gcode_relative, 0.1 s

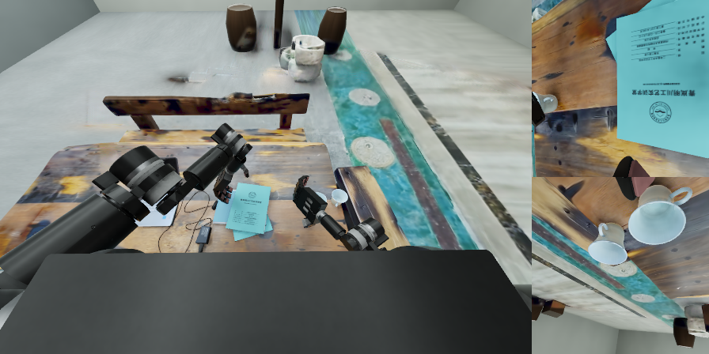R 482 -262 143, 19 9 -98, 97 -16 17, 107, tips -36 85 167, 40 201 220, 36 228 196, 35 247 164. L 596 121 177, 76 -18 -62, 59 -20 78, 117, tips -33 -92 164, 54 -218 212, 49 -244 186, 48 -262 154. Base. Camera 112 2 963, 55 0 -84, -1 -100 0

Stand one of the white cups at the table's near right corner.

T1 G91 G1 X1.6 Y-1.9 Z-3.8 A0.0 B0.0 C0.0 S107.2
T2 G91 G1 X0.4 Y0.0 Z2.5 A-0.7 B-0.2 C0.2 S117.4
M100 (base) 0.1 0.1 -0.1
